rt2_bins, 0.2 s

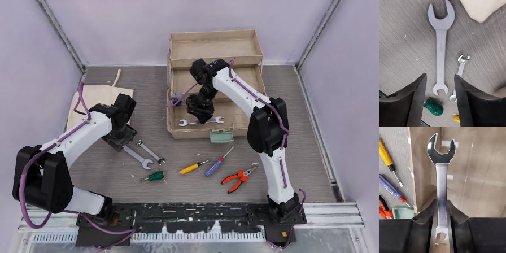R 346 -45 114, -18 37 -91, 98 10 -15, 15. L 257 258 86, 21 30 -93, 81 -58 0, 47. Camera -112 -5 864, 49 1 -87, -1 -100 -1

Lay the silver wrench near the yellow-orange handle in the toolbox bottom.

0 132 128 108 128 128 128 255 128 128 128 128 128 128 124
